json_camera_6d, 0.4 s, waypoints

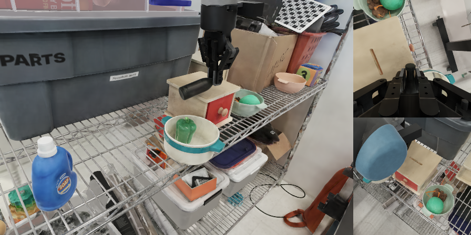R 91 -100 549, 3 86 52, 42 46 -78, 16. Camera 346, 9 -85 -51
{"arm": {"position": [0.091, -0.100, 0.549], "rotation": [0.908, -0.237, 0.346, 0.418, 0.459, -0.784], "gripper": 0.016}}

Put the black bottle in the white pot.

{"arm": {"position": [0.080, -0.040, 0.478], "rotation": [0.919, -0.356, 0.170, 0.343, 0.507, -0.791], "gripper": 0.000}}
